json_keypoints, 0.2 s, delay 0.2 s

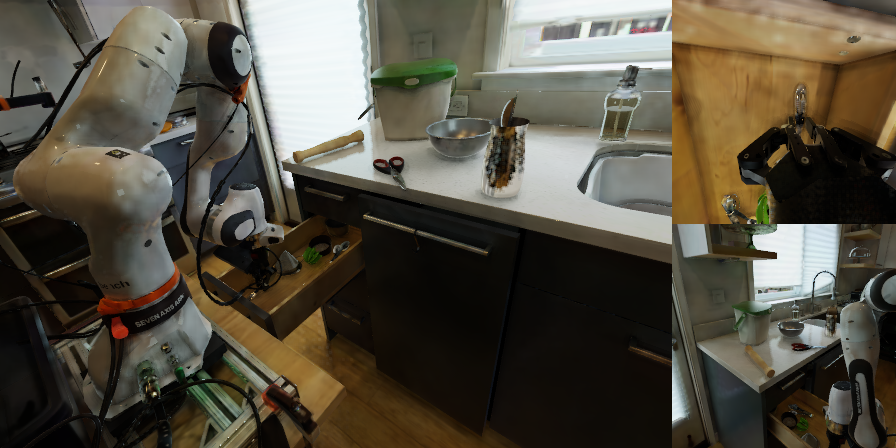R 308 203 -293, -5 10 -99, -8 99 10, 28. Camera -81 -571 368, 60 62 -50, 66 -74 -13
{"arm": {"points": [313.8, 191.9, -173.8, 310.2, 179.5, -295.5, 306.5, 227.3, -290.8]}}

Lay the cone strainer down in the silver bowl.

{"arm": {"points": [314.4, 191.8, -172.1, 310.7, 182.2, -293.6, 307.5, 224.6, -289.3]}}
